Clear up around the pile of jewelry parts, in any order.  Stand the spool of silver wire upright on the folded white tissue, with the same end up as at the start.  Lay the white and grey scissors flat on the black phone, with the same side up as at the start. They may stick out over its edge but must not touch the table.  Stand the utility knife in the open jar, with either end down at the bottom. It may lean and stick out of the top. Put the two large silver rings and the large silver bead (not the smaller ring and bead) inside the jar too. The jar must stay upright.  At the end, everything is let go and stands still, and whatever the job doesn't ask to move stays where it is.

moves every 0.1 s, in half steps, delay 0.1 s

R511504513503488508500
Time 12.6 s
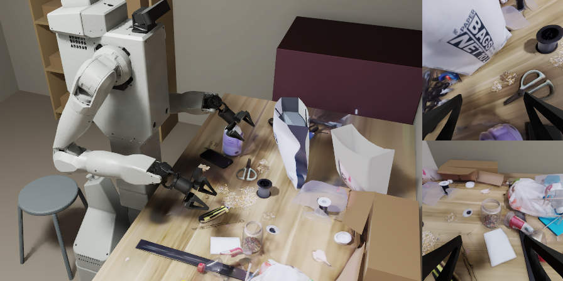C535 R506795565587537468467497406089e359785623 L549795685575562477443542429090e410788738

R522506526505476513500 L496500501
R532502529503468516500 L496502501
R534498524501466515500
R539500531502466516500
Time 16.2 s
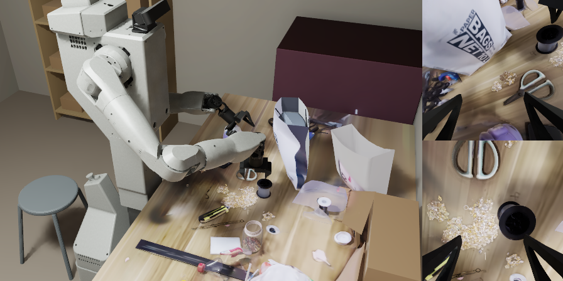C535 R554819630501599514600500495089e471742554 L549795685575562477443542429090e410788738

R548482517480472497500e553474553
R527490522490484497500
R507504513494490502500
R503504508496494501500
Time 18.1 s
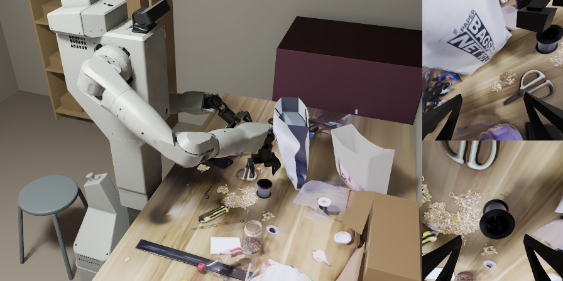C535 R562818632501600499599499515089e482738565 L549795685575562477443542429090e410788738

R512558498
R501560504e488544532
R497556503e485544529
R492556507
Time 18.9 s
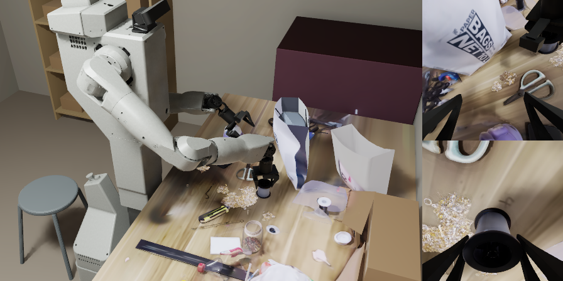C535 R564833632500600499599500515068e480746572 L549795685575562477443542429090e410788738

R503498501500500500493
R503498501500500500493
R503482501
R502468499
R503448497
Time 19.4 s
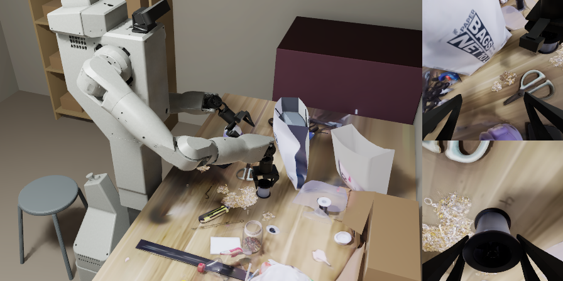C535 R564832632500600499599500515068e480746572 L549795685575562477443542429090e410788738

R506432500
R509450495e498488484
R510474492e497500492
R502498495
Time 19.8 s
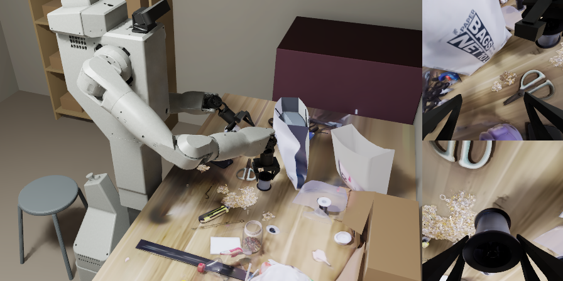C535 R565822632501600499599499515068e481743569 L549795685575562477443542429090e410788738

R493506498
R494504500
hold
R506494498
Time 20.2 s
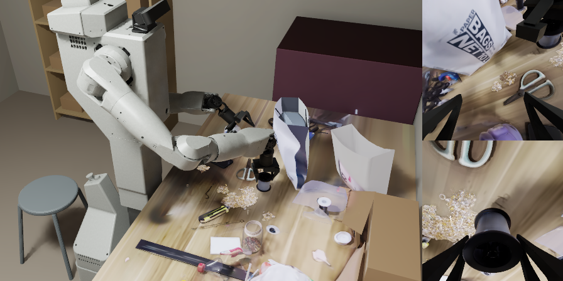C535 R564824632500600499599500515068e480744569 L549795685575562477443542429090e410788738

R506494498
R504496499
hold
hold
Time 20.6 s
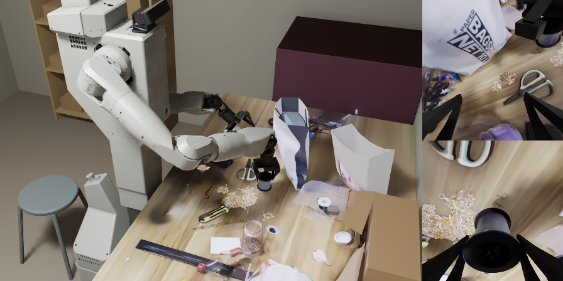C535 R564823632500600499599500515068e480743569 L549795685575562477443542429090e410788738

hold
R477500489500494500490
R454500478500486500490
R438502463500482500490
R436504453498482501490
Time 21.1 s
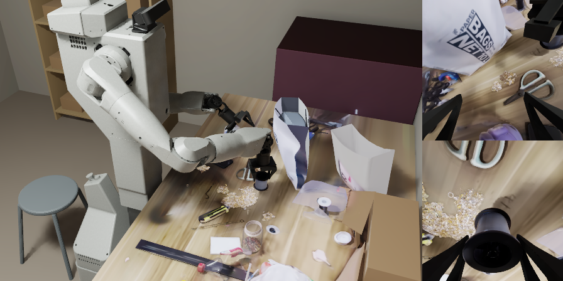C535 R559822631501600500598500521068e477743564 L549795685575562477443542429090e410788738

R438502450500484500490
R439500454500484500490e449506442
R441498453500484500490e446506445
R440502451501484502490
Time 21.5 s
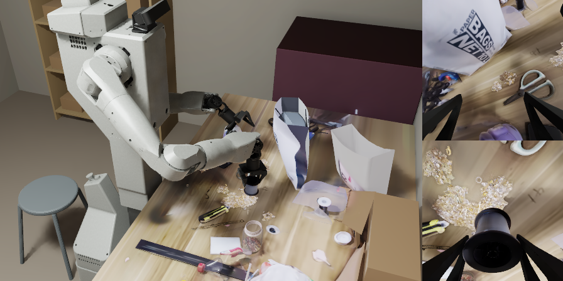C535 R548822622501600500594499533068e469742552 L549795685575562477443542429090e410788738

R439504448499482503490
R444502444498484501490
R449498442500484500490
R454496438500484500490e443498453
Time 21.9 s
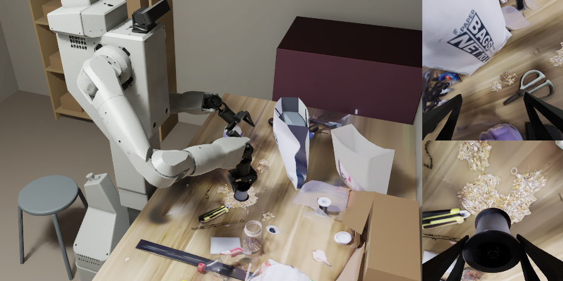C535 R536822613500600500590500544068e459741542 L549795685575562477443542429090e410788738

R458496436499484498490e440498456
R454502438500486500490
R450506437499484503490
R457504434499484503490
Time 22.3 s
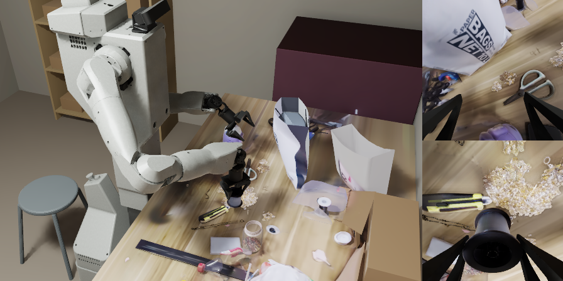C535 R529821601500600500584500554068e449739533 L549795685575562477443542429090e410788738

R465500432500484500490
R471496432499484498490e443490465
R471498430499484498490e442492470
R467506431501484502490
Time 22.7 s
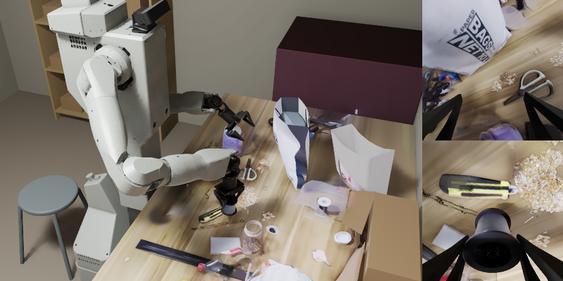C535 R523820589501600500577499564068e440735525 L549795685575562477443542429090e410788738

R466512429501484504490
R472510427499484503490
R486506424497484499490
R490506423499484498490
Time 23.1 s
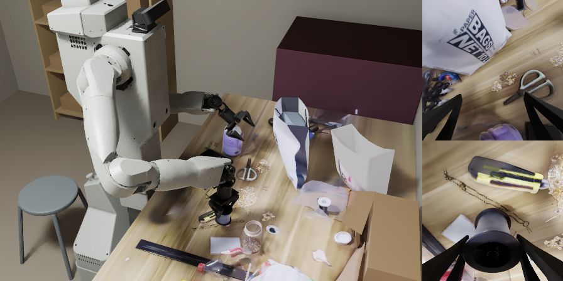C535 R517821576500600500568500573068e431732520 L549795685575562477443542429090e410788738

R494508430500484500490
R495508438498488501490e474498492
R499508449498490501490e480504497
R497510473
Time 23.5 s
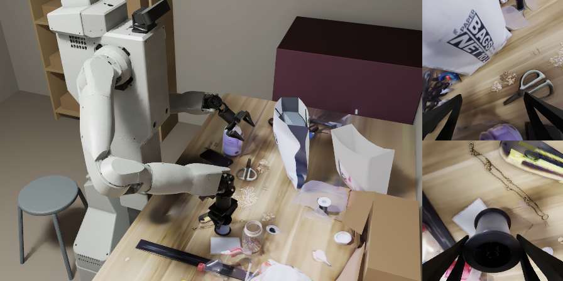C535 R517822563500600500560500580068e426729518 L549795685575562477443542429090e410788738

R492514484501494502490
R498512482500494500490
R501508478500494500490
R499506479500496500490
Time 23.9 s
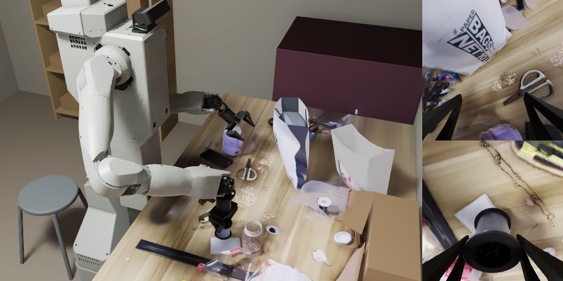C535 R517823560500600500556499583068e424730517 L549795685575562477443542429090e410788738

R499506479500496500490
R500506481500496500490
R500504483500494500490
R499504485
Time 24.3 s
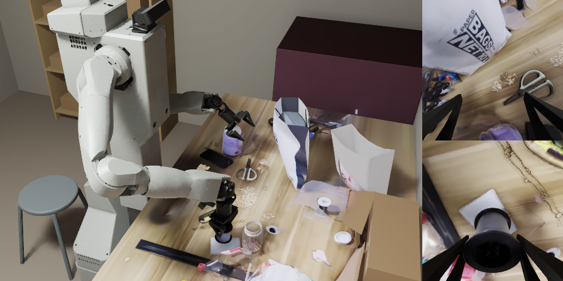C535 R517824556500600500554500584068e424729517 L549795685575562477443542429090e410788738

R499504490
R499502492
R499502496
hold
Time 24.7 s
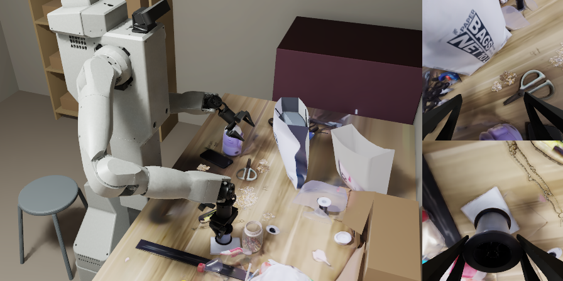C535 R517824554500600500553499585068e423729517 L549795685575562477443542429090e410788738

hold
R497514497
R496524495
R496528499
R494524500
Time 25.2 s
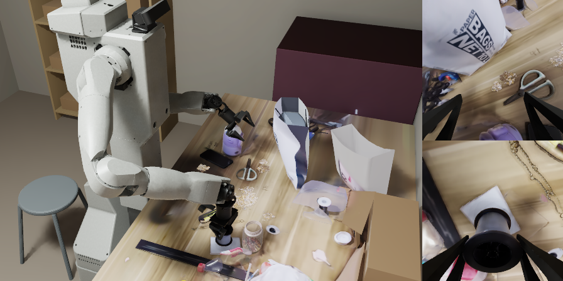C535 R517826553501600500553499585068e423729517 L549795685575562477443542429090e410788738

R498518505
R500516506
R500516506
R496518506
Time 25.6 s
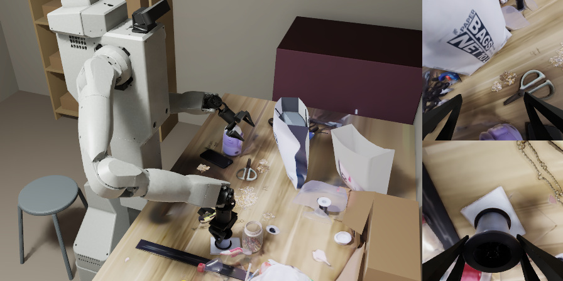C535 R517829553501600500553499585068e424730517 L549795685575562477443542429090e410788738

R496520506
R497518503
R499510504
R499506504
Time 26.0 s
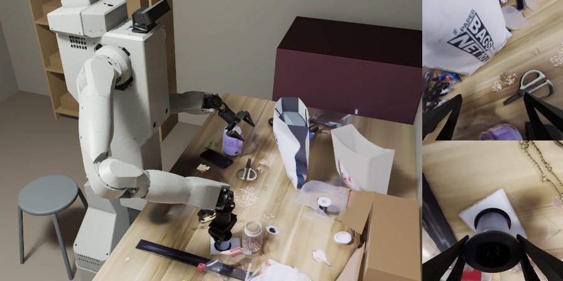C535 R516832553501600500553500585068e424731518 L549795685575562477443542429090e410788738

R499504504501500502523
R499502504501498502523
R500502506500498500517
R498504505
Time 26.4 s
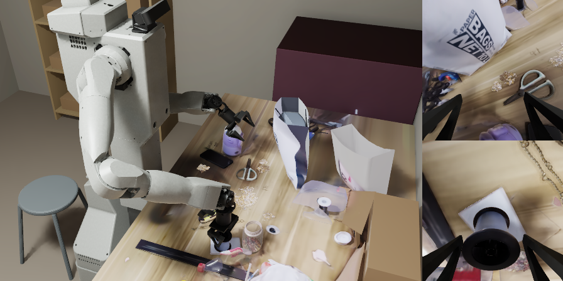C535 R517832553501600500552500585088e424731518 L549795685575562477443542429090e410788738

R495506504
R497504503
R499502503
hold
hold
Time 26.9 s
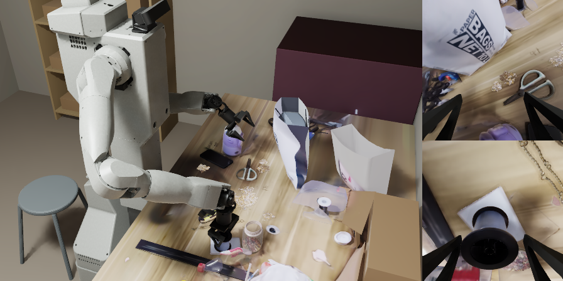C535 R517832553501600500552499585089e424731518 L549795685575562477443542429090e410788738

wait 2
R498472501
R498442501
R504430518
R518428521
R521450546
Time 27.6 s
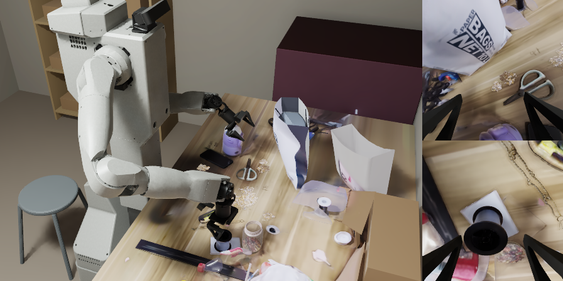C535 R517823556500600500552500585089e424729517 L549795685575562477443542429090e410788738

R517470566
R519482576500498500460
R518488581501496502460
R519492578502496499460e535530526
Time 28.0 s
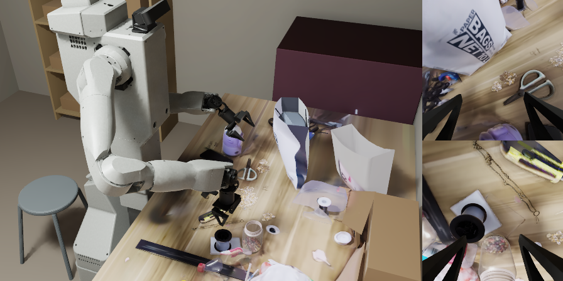C535 R520817567500600499553500585065e429729518 L549795685575562477443542429090e410788738

R519494578502498499473e533532527
R515502577502498499489
R511508579
R513508578
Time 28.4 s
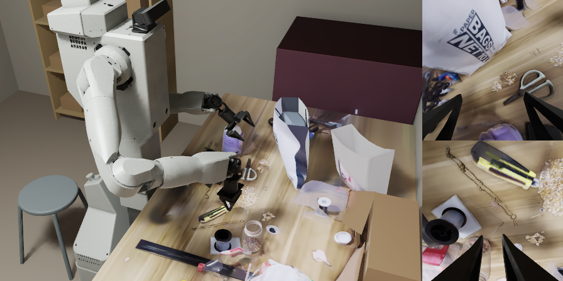C535 R524816580501600500552499585028e436734523 L549795685575562477443542429090e410788738

R517508577
R517510577
R515512577
R514516576
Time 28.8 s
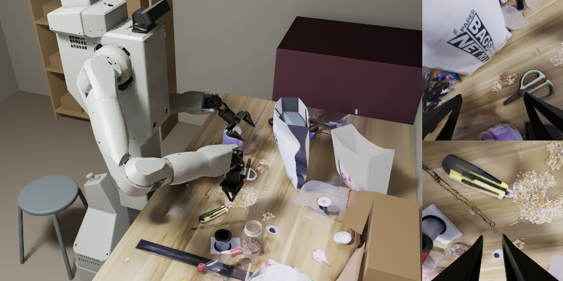C535 R527817595502600501551499586028e443739529 L549795685575562477443542429090e410788738

R515516573e536536547
R515516573e535538549
R512520576501498502500
R514522576
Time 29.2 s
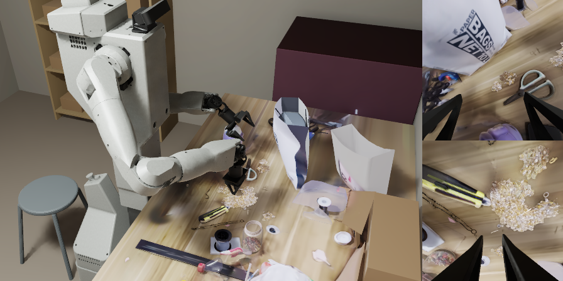C535 R531820609501600500551499586028e450745538 L549795685575562477443542429090e410788738

R517520572
R517522572
R515524571
R513524566500498500500
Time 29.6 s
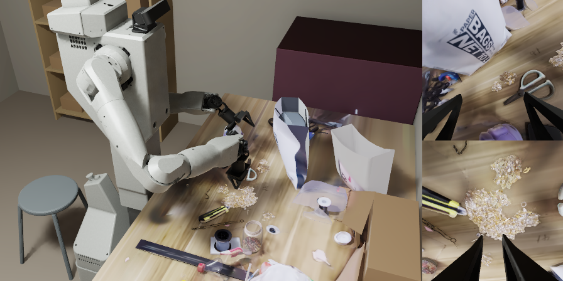C535 R534824623501600501551499586028e457749547 L549795685575562477443542429090e410788738

R509522556
R510518545
R507510525
R505510520
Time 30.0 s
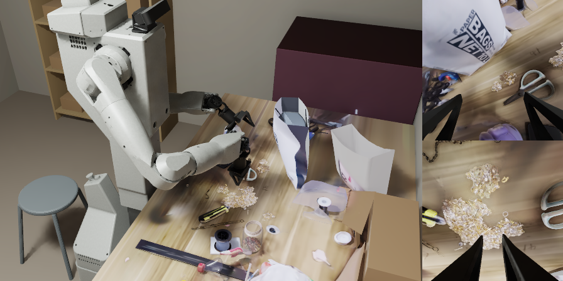C535 R536827633501600500550499587028e462753555 L549795685575562477443542429090e410788738

R504510518
R504512518
R502510518501498502500
R503508520
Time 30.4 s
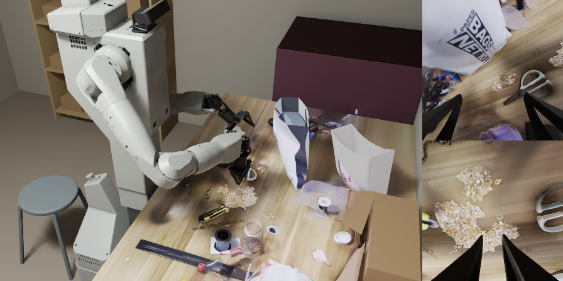C535 R537829636501600500550500587028e463754558 L549795685575562477443542429090e410788738

R503506516
R503508514
R503508514
R501506510
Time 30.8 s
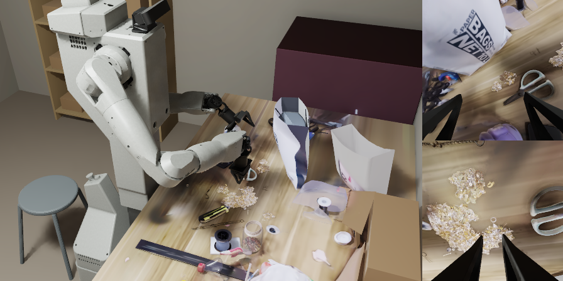C535 R537830638500600500550500587028e465755560 L549795685575562477443542429090e410788738

R500502506
R500502500
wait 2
R497522497
R494536496
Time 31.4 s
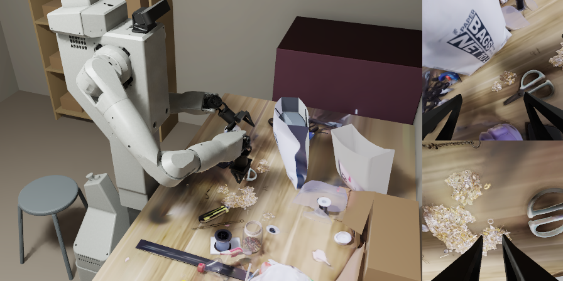C535 R538831640501600501549499587028e465755561 L549795685575562477443542429090e410788738

R492540496
R492532501
R499522503
R501518502
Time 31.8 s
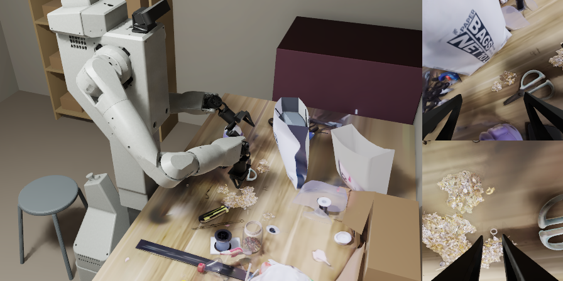C535 R536838639500600500550500587028e464757562 L549795685575562477443542429090e410788738

R501516502
R499516503
R497514503
R499514503
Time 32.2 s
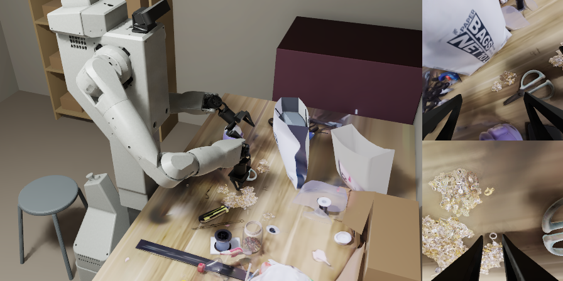C535 R537841639501600500550499587028e464758563 L549795685575562477443542429090e410788738

R501514502
R501508502
R499504503
R501504502
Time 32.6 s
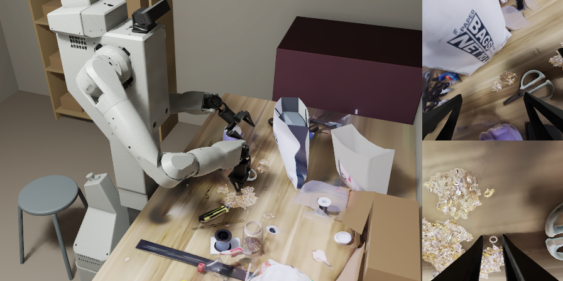C535 R537842639500600500550500587028e464758564 L549795685575562477443542429090e410788738

R501504502
R499504503
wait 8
R501508502
R501512502
R501510502
R501510502
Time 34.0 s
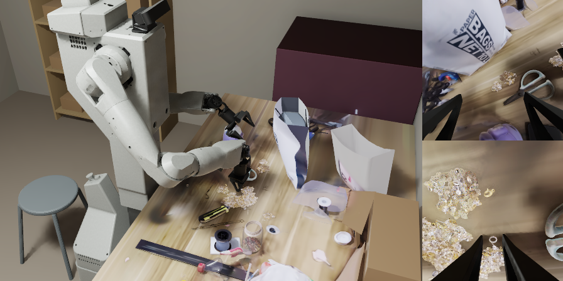C535 R537842639500600500549500587028e464758564 L549795685575562477443542429090e410788738

R499510503
R499510503
R501510502
R500510500
R499510503
R501510502
R501510502
R499510503
R499510503
R501510502
R500510500
R501510502501500497479
R501510502501500497479
R500508506503500497489
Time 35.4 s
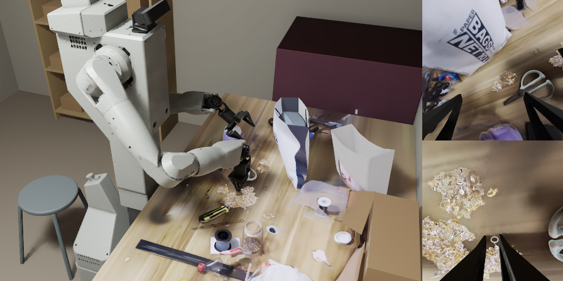C535 R536842638499600498549502587014e464758564 L549795685575562477443542429090e410788738

R500500500500500500500
R500500500500500500500
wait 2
R501488496
R499476498
R501458497
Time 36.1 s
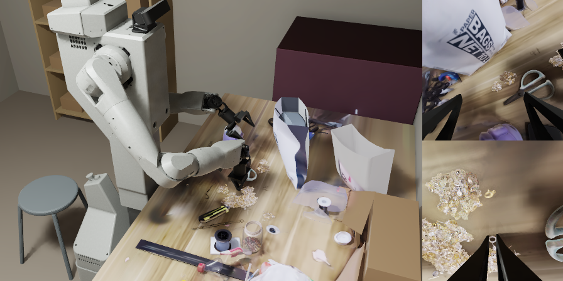C535 R536842639500600499549500587010e463758564 L549795685575562477443542429090e410788738

R501444496502502499500
R508456493
R509476488
R503492490
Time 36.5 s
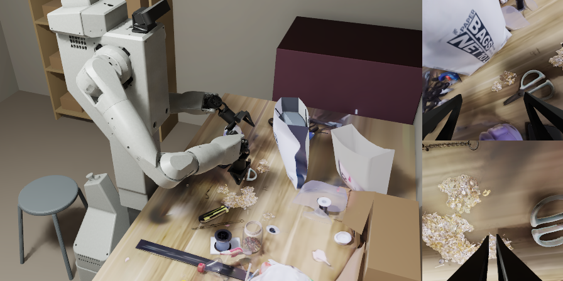C535 R537834640502600502549498587010e463757562 L549795685575562477443542429090e410788738

R497498492
R497498492
R497496492
R500496494
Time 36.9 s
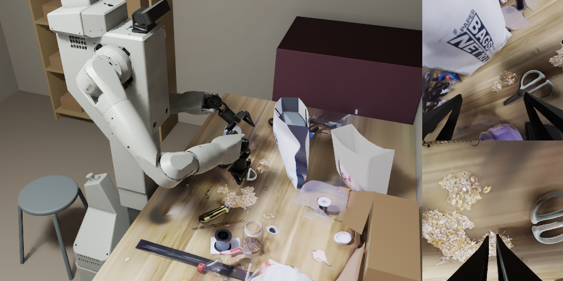C535 R537834640501600501549498587010e464757561 L549795685575562477443542429090e410788738

R501498497
hold
hold
R503490478500504500500
R505480454500510500500
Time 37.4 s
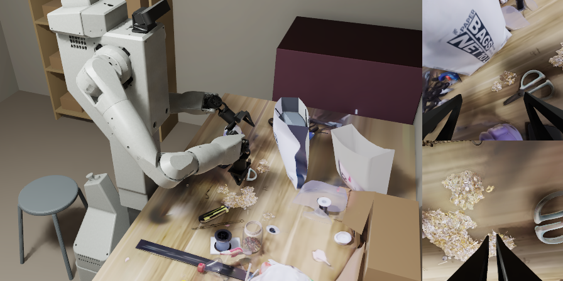C535 R536834639501600501550499587010e463756560 L549795685575562477443542429090e410788738

R507474430498514501500
R512472419497514499500
R511470424499512498500
R508470427500510500500
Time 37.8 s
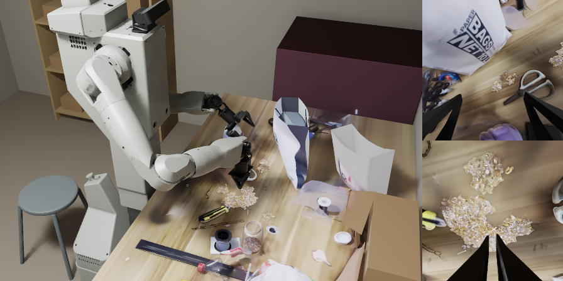C535 R537830627500600500557500582010e460754554 L549795685575562477443542429090e410788738

R507470430500510500500
R509468429499510498500
R509466429499510498500
R508468427498510501500
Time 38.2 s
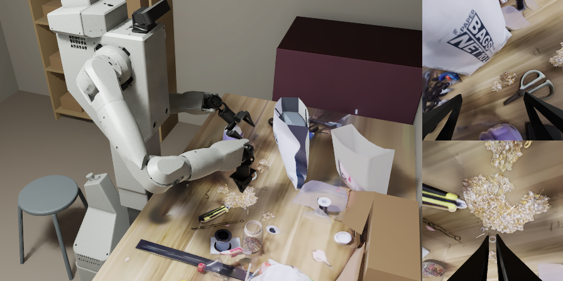C535 R539824614501600501563499578010e456750546 L549795685575562477443542429090e410788738

R508468427498510501500
R509468429500510500500
R509468429499510498500
R508470427499510498500
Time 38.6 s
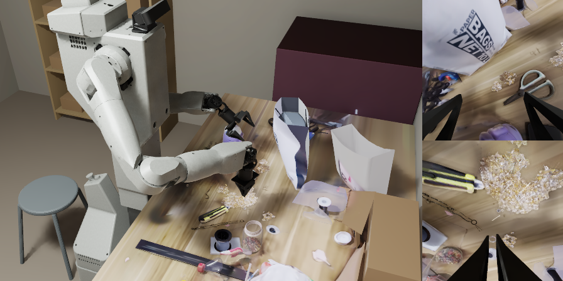C535 R540818601500600500568500573010e452745539 L549795685575562477443542429090e410788738

R508470427500510500500
R508470427498510501500
R508470427497510499500
R509472429499510498500
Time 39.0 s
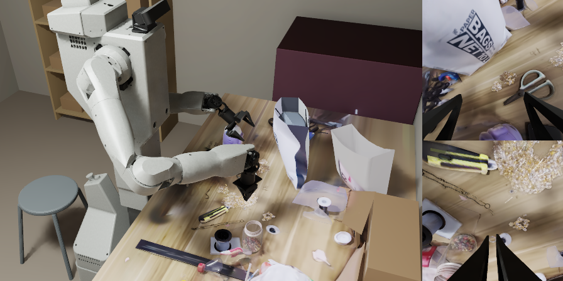C535 R541812588500600500573500569010e448741534 L549795685575562477443542429090e410788738

R507476425500510500500
R508478423500512500500
R508480423500512500500
R508482423498512501500
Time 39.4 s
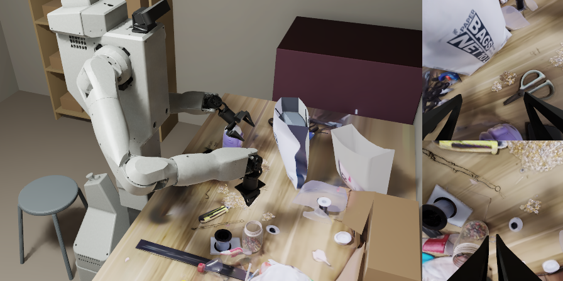C535 R543808574500600500578499563010e445737529 L549795685575562477443542429090e410788738

R505490449498508501500
R506496457499506498500
R506500457500506500500
R505500456500508500500
